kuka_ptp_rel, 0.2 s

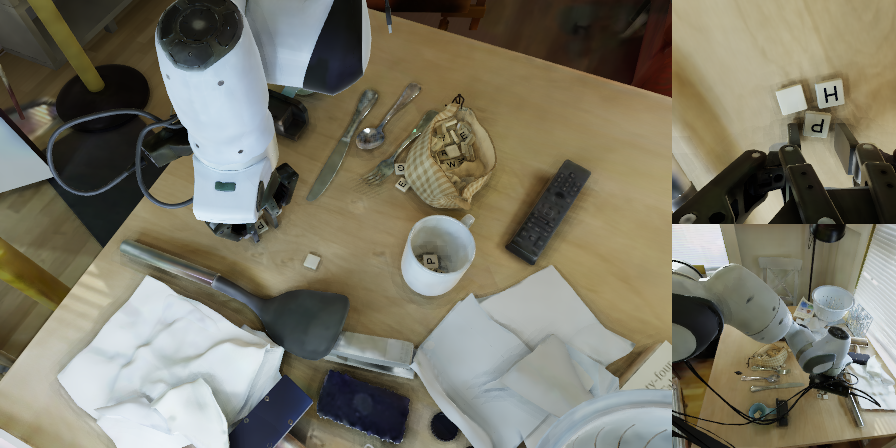R joints -9 47 -1 -97 0 145 -50, 654 -109 14, 0 0 -100, -68 74 0, 32. Camera 961 -1 596, -47 0 -88, 0 100 0

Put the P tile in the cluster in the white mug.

PTP_REL {A1 -0.03, A2 -0.01, A3 0.06, A4 -0.02, A5 0.06, A6 -0.03, A7 -0.01}
GRIP(0.2)
